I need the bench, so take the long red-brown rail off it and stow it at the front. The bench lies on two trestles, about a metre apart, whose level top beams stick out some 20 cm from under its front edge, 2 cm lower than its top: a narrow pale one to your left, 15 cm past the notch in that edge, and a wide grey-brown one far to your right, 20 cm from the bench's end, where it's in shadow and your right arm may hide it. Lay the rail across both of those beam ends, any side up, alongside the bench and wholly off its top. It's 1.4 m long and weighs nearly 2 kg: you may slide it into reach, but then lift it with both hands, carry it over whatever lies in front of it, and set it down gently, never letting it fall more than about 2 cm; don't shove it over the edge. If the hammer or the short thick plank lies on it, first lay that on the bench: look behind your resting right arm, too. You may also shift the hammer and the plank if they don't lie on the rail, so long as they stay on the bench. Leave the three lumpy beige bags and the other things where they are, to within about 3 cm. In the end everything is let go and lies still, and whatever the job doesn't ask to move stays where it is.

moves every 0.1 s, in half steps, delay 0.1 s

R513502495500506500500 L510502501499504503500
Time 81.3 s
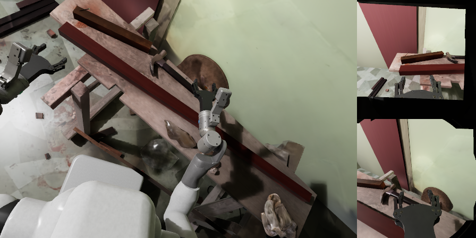C567 R596693337511526596599501489073e573719207 L461698351552526581585498447072e414715227

R525502491498510501500 L518504503500510504500
R553506479498520504500 L539508508498520508500
R578506472498530504500 L554512510498528513500
R602510460499538505500 L571514512497536518500
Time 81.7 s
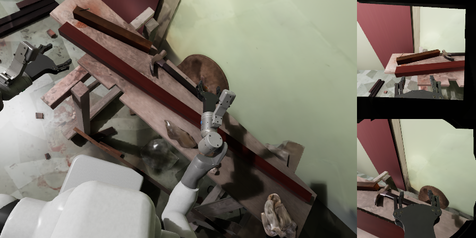C567 R604694334521527594598502478073e571720208 L466699352559529575579500438072e410712232

R612512454497544506500e484502504 L579518513496540521500
R620514448496548509500e488500511 L579516513496542521500
R618510449497546506500 L576516512497542523500
R619508446498546508500 L572516509498542524500
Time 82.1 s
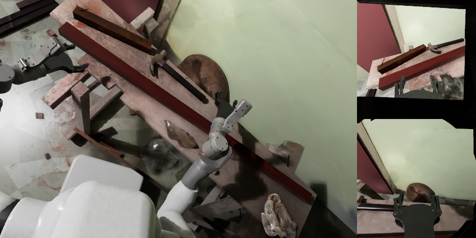C567 R628696324548531582586505448073e567720210 L482703353573541555557508418072e403703248

R618510444496546509500 L571514508498540524500
R617506443496546509500e503486546 L568512507498538524500
R614504442497548511500e514482549 L570510506497538527500
R612502438495548512500 L566510504498538529500
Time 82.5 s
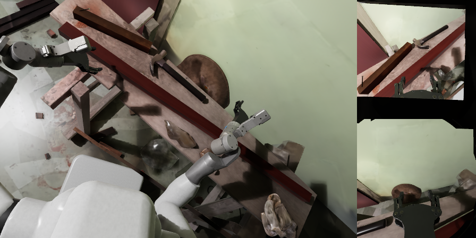C567 R652698312570537561563507423073e565718218 L496708354577556532530513405072e405693267

R608500439494546513500 L568508503500538528500
R599498439495546515500 L564510500501536530500
R594496439497546518500 L564510498502536531500
R582494442496544521500e539444572 L560508496503534533500e566428571
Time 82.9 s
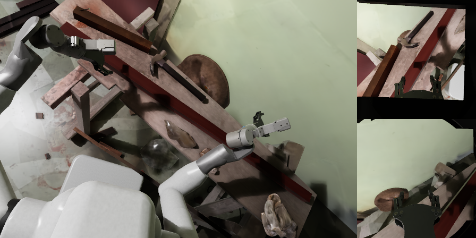C567 R673699298583546532533507406073e568711232 L509711353568572512501515401072e416684284

R576492443495542524500e549436569 L558508497503532533500e569420564
R567486444496540525500 L551508496505532536500
R554486446498540529500 L550510495506532538500
R538484450499538531500 L551508492507530537500
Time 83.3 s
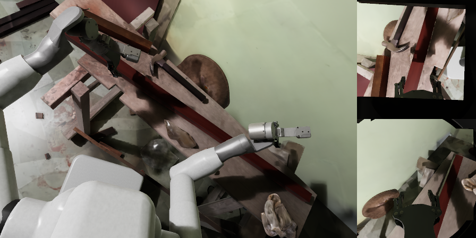C567 R687699285579561504501505400073e576698246 L520714351550587499474513404072e431670296

R529484454501536534500 L541510495508528539500
R516484459505534536500 L533508497509526536500
R506484462506534538500 L526506501511522531500
R492490466508530539500e526350538 L517504502508514523500
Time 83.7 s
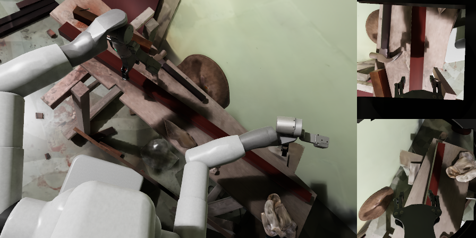C567 R692697273560578484474500403073e583676257 L529717349527596495453509412072e448653301

R481494474512528541500 L512502500504508516500e545462495
R472512475517524538500 L504500502502504508500
R468526472520522535500 L500498504
R478554457515520522500
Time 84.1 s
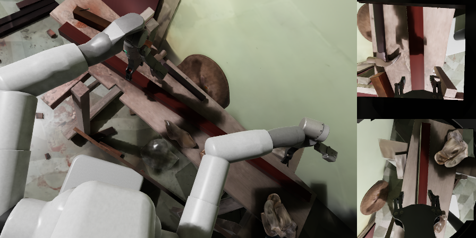C567 R688698264534592479455496411073e588651261 L531717349518598496448506415072e457646300

R489570456513514511500 Le502474496
R503580448506508499500e490532506 Le502470496
R512580449503504489500e482544508 L492498507
R510560469501502490500
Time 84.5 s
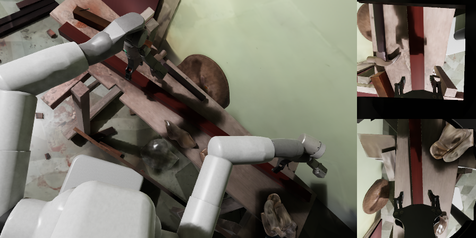C567 R688711255529594483448501414073e589651261 L530717349518598497448507415072e457643300

R507542475498502492500 L502502496
R505518488499500494500 Le505478497
R501506495 Le504478495
L496498505
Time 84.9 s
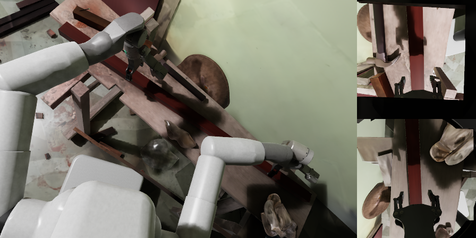C567 R689718252533593483448503415073e587657261 L531717349518598496448506415072e457642300

hold
hold
hold
hold
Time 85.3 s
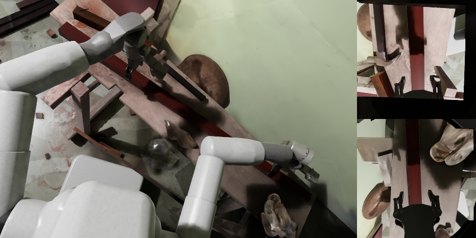C567 R689718252534593483448503415073e587657261 L530717349518598496448506415072e457641300

hold
hold
hold
R500514500 L500514500
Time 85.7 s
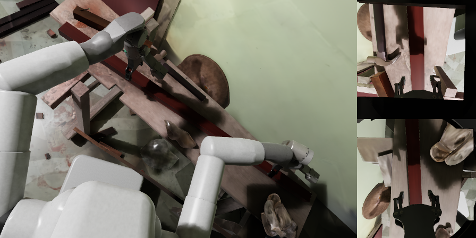C567 R689718252534593483448503415073e587658261 L530717349518598496448506415072e458641300

R501530502 L501528502
R501554502 L500552500495500503500
R502568503 L500568500493500504500
R502564499497500502500 L498566501
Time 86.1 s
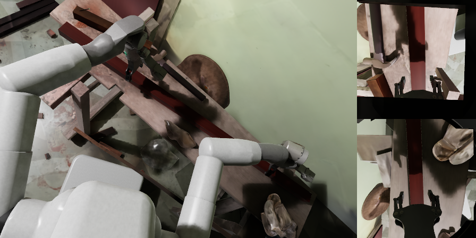C567 R690725253534593484448504414073e587661261 L531723349518598495447505415072e460644300

R502554499 L498556501e520518498
R500536500 L498536501498500501495e515504498
R499524498 L493524504500500504495
R499512498500500500460 L496510505501500502460
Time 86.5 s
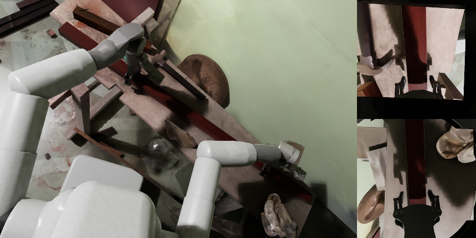C567 R690734253534593482448502414073e588666259 L531733349517598493447503415070e463648300

R499506498501500502460 L497506499500500500460
R499502498501500502460 L497502499500500500460
R501500502500500500460 L496502498500500500460
R501500502500500500460 L497500499500500500460
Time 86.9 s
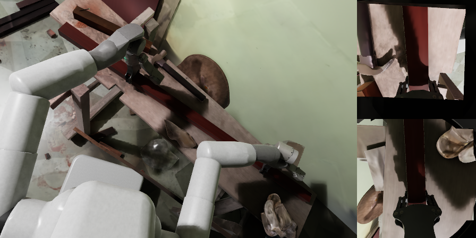C567 R690735252533593482449502414045e588667259 L531734349517598494447504415047e464648299

R501500502500500500460 L498498501498500501460
hold
hold
hold
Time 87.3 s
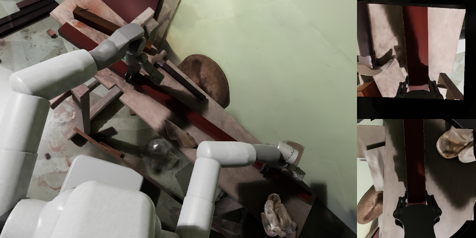C567 R690735252533593482449502414045e588667259 L531734349516598493447503415047e464648299

hold
R500494500 L497492499
R500486500 L497486499
R497468495 L495468496
R494450490 L497452495
R492428482 L494432490
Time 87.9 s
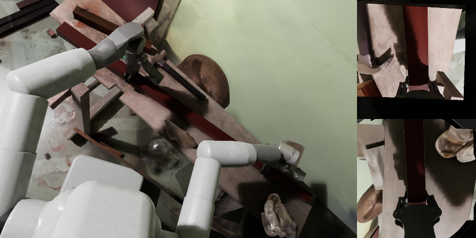C567 R689733252532593482449501414045e587665260 L530731348515599492447502415047e462646299

R489418476501502497490 L493422488
R481420467499504498490 L489422481499502498490e474436492
R475426457 L485428474e472436488
R466446441499506498490 L477446465501504502490
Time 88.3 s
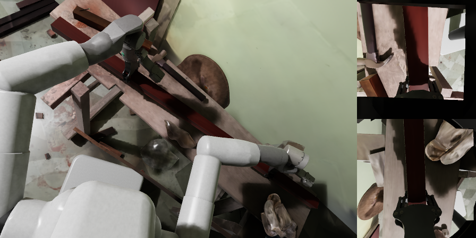C567 R685720246532593482448501415045e584660262 L527718344515598491447501415047e457637299

R461460432499506498490e472488511 L475462457
R455474422499506498490e470480512 L472478447500504500490
R452482417499506498490 L467486443499506498490
R448490417500506500490 L465488442e446460482
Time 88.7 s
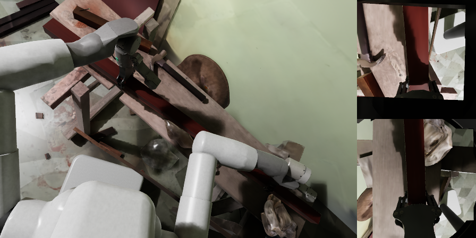C567 R677715232531593479446499416045e579656264 L521713334514599490444499417047e447629297

R448492421502506499490 L464490440502504499490e449460479
R448494421502506499490 L460492438
R449498419e492464502 L459496431
R448498417e497476499 L457500428500502500490
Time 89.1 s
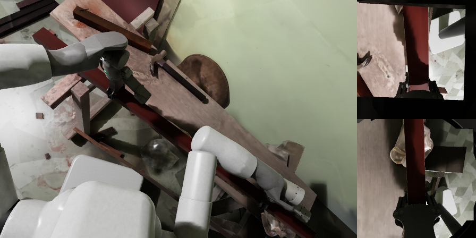C567 R667714217530593478444499417045e575649266 L514713323513599490443499418047e438623294

R448500417 L457500428
R451504422502504499490 L459504431501502497490
R455508425e515462494 L462508434
R465522439e518450492 L472520447
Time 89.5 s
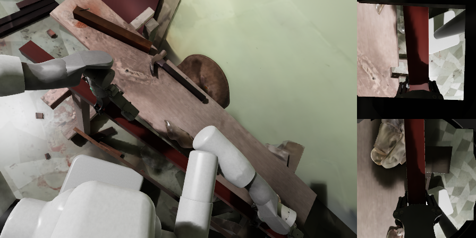C567 R656716199530593478443499418045e576647266 L504714307513599489442499419047e425622289

R473532458 L480532461
R483546475 L487546477
R488556479e519494494 L490556483
R492554486e520486491 L496554489
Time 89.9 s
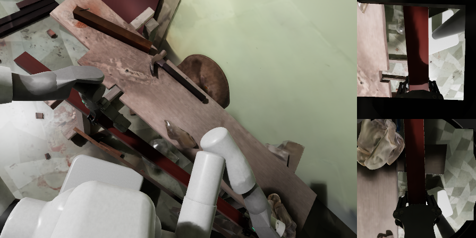C567 R651724192530593479443500418045e579643264 L500722300514598490442500419047e419625288

R493546492 L498548492
R497530495 L500532496
R496520493 L499522494
R499508494e509486495 L501508497e496518505
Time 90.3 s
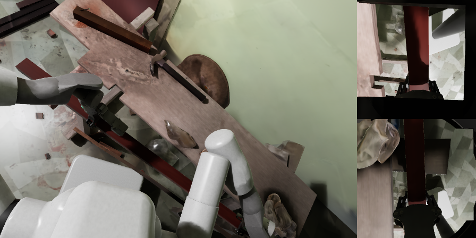C567 R650732191530593479443500418045e582643263 L499731299514598489442499419047e420629290

R500500496e507482496 Le495514503
R503496498 L506498499
R503494498 L507496501
R503494498 L505496501
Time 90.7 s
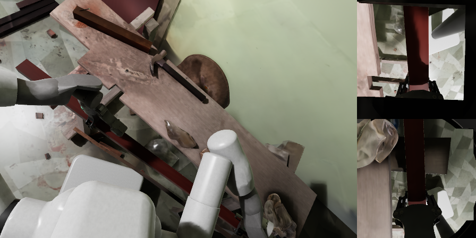C567 R650733190530593478443499418045e583641263 L498732298514598489442499419047e419631290

R503496498 L505496501
R502496499 L504498500
hold
hold
hold
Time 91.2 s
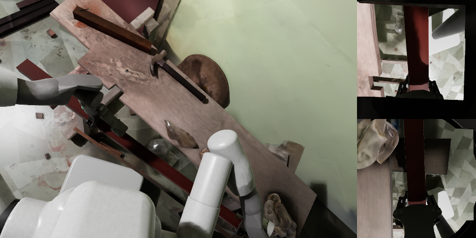C567 R650733190530593478443500418045e583641263 L499731298514598489442499419047e419631290

hold
R498512497 L500512500
R497522495 L500522500
R495520496 L497518499
R494518497 L497516499
R496520498e512490493 L499518503
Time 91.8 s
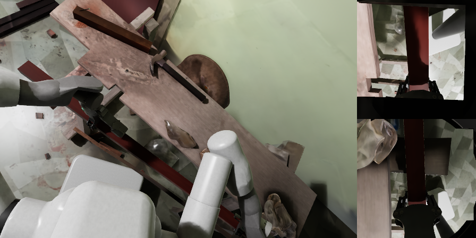C567 R650735189531593478442500418045e584642263 L499734298514598489441500419047e420632291

R495522496e514486492 L498520501
R496516500 L498514504
R497514502 L498514504
R497516502 L498516504e499518505
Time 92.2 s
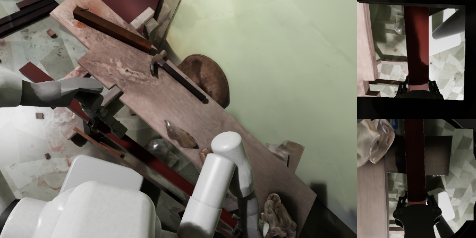C567 R650738189531593478442500418045e586641262 L499737298514598489441500419047e420634292

R496514500 L497514502e498518504
R497512499e510488494 L498510501
R497510499e512484493 L498506501
R499506503500500500528 L499504503501500502526
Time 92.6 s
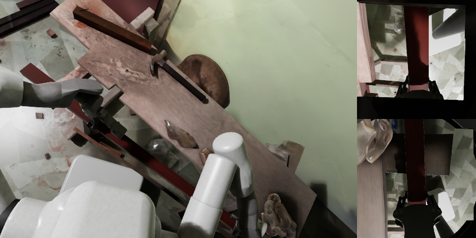C567 R649740188530593478442499419045e587641261 L499739298514598489441499419047e420636292

R499504503500500500528 L500502504501500502526
R500502504501500502525 L499500503500500500523
R499504505503500501508 L493504499501500502506
R499504505 L493506499
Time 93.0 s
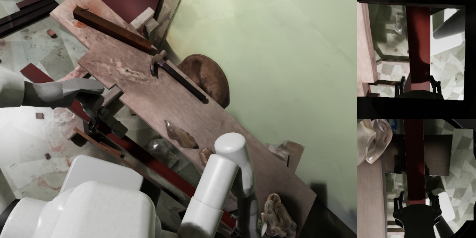C567 R650740188531592477442499419071e588640261 L500739298515598490441500419071e421636293

R497504502 L493506499
R497504499 L496504500
hold
hold
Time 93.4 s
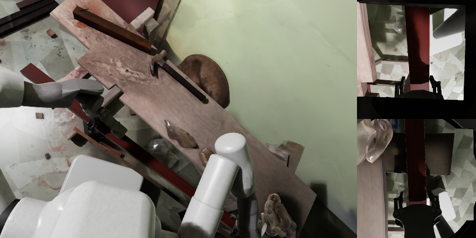C567 R649741189531593478442500419072e588640261 L499739298514599490441500419071e420636292

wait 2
R500480500 L500480500
R500460500 L500460500
R502428503 L504426502
R502406503 L504406502
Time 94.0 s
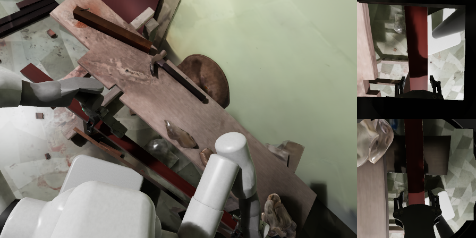C567 R649738188530593478442500419072e587638261 L499736298513599489441499419071e420634292

R506416503 L505416504
R506436503 L505436504e485484486
R502468503 L501466502e489498493
R502488503 L504486502
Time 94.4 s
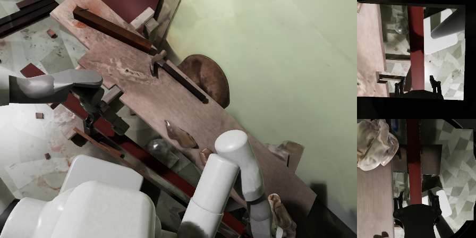C567 R649722188530593478442499419072e582629260 L499721298513599489441499419071e417628288

hold
hold
hold
hold
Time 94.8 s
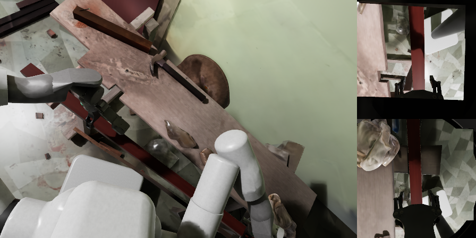C567 R649721188531593478442500419072e582628260 L499720299514599490441500419071e416628288

hold
hold
hold
hold
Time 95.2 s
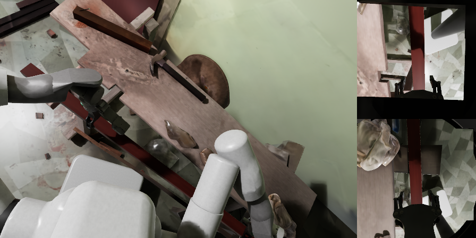C567 R649721189531593478442500419072e582628260 L499719299514599490441500419071e416628288

hold
hold
hold
hold
